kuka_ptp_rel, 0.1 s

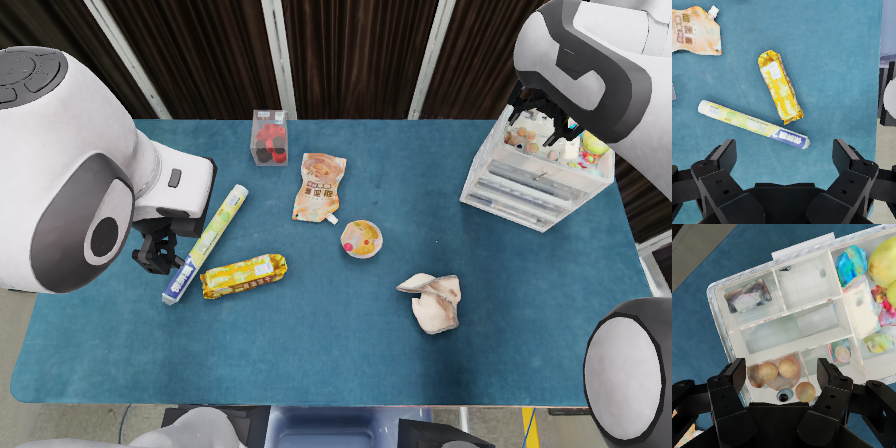R joints 2 17 -8 -102 3 118 -18, 630 -306 259, -1 0 -100, -56 -83 0, 64. L joints 0 -41 0 -153 1 112 44, 330 255 325, 1 1 -100, -100 -1 -1, 85. Camera 162 7 861, 36 4 -93, 12 -99 0

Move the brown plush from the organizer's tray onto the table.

R: PTP_REL {A1 -0.11, A2 0.00, A3 0.12, A4 0.02, A5 -0.04, A6 -0.02, A7 0.03}
R: GRIP(64.0)
